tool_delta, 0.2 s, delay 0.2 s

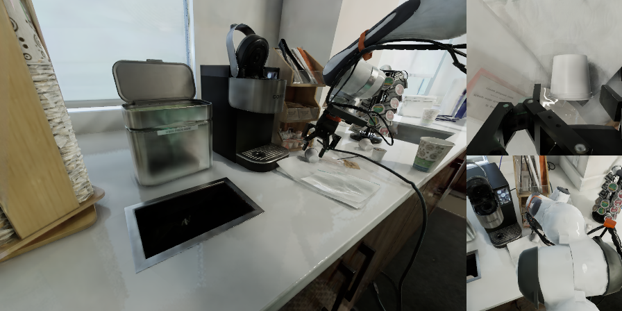R 320 286 671, -34 92 -18, -94 -33 8, 69. Camera 316, 2 42 91, 100 -4 0

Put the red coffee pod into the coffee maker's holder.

R495500505500499499500
